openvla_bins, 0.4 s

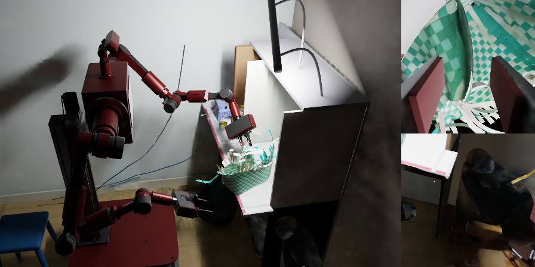R 25 322 1613, 91 25 32, 24 30 -92, 92. L 240 63 1942, 27 90 -35, 74 -43 -52, 35. Camera 1291, 0 -83 -56

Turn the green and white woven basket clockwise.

128 128 128 128 128 128 254 121 115 127 128 128 128 95
